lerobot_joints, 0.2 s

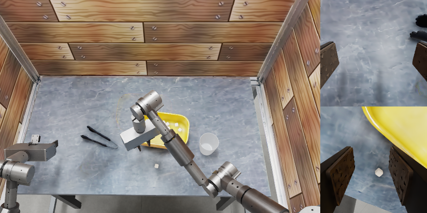R joints 157 -125 -87 -64 2 118 13, 383 40 110, 0 -1 -100, 50 -86 1, 36. L joints 93 113 -87 -137 7 94 -11, 373 437 146, 59 -1 -81, 0 -100 1, 78. Camera -34 -44 1188, 49 1 -87, 1 -100 -1
{"right_j1.pos": 156.7, "right_j2.pos": -125.0, "right_j3.pos": -87.3, "right_j4.pos": -64.1, "right_j5.pos": 2.0, "right_j6.pos": 117.9, "right_j7.pos": 12.8, "right_grip.pos": 46, "left_j1.pos": 93.0, "left_j2.pos": 113.3, "left_j3.pos": -86.7, "left_j4.pos": -137.2, "left_j5.pos": 7.3, "left_j6.pos": 94.1, "left_j7.pos": -11.0, "left_grip.pos": 100}

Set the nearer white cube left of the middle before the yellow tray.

{"right_j1.pos": 155.6, "right_j2.pos": -127.8, "right_j3.pos": -83.7, "right_j4.pos": -60.6, "right_j5.pos": -3.6, "right_j6.pos": 113.5, "right_j7.pos": 30.2, "right_grip.pos": 45, "left_j1.pos": 93.2, "left_j2.pos": 113.2, "left_j3.pos": -87.2, "left_j4.pos": -137.1, "left_j5.pos": 6.8, "left_j6.pos": 93.8, "left_j7.pos": -10.7, "left_grip.pos": 100}
